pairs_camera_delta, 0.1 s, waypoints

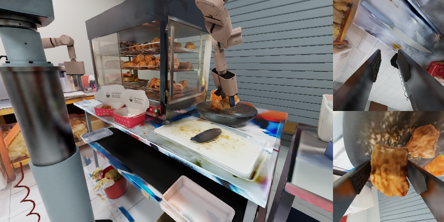R 337 -53 769, 41 70 58, -25 -53 81, 64. L -718 -211 1151, 1 95 32, 99 3 -12, 32. Camera 335, 0 -95 -31

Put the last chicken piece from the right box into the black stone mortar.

R: position x=+31 y=+28 z=+35 rotation rx=+0.4 ry=-2.4 rz=-3.6 grip=-6 | L: position x=+0 y=+0 z=+0 rotation rx=-0.2 ry=-0.2 rz=-0.1 grip=-1
